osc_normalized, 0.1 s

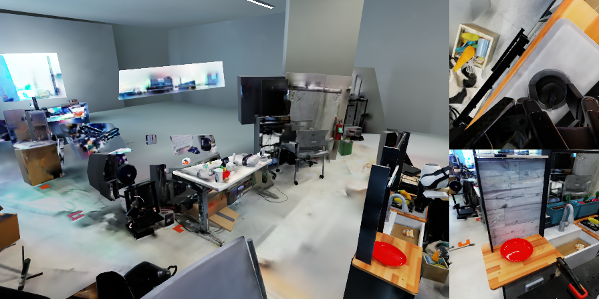R 537 -458 28, -2 1 -100, 76 65 -1, 37. Camera 553 1550 992, 65 -69 -33, -73 -69 0

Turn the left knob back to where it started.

[0.000, 0.000, 0.000, 0.000, 0.000, 0.000, -0.16]
